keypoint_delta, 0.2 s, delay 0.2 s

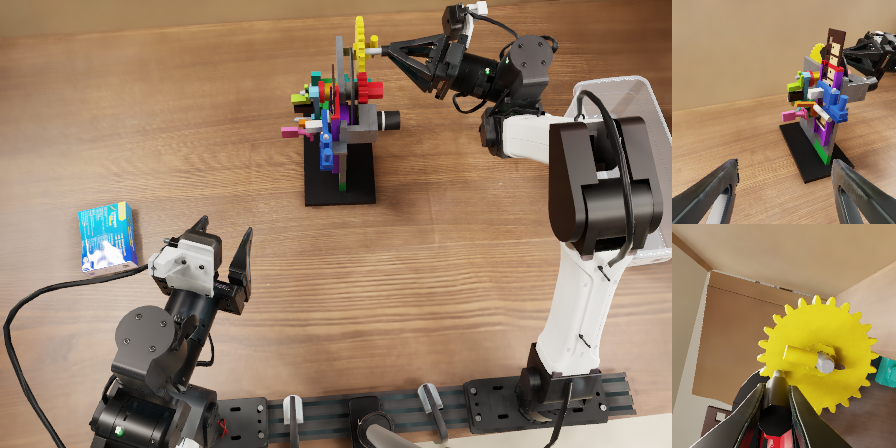R 87 667 540, -95 -9 29, -1 97 25, 15. L -143 648 248, 26 14 95, 96 0 -27, 57. Camera 891, -1 93 37, 100 1 0

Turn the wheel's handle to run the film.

R502493516504504509504493507 L500500500504500499496500501
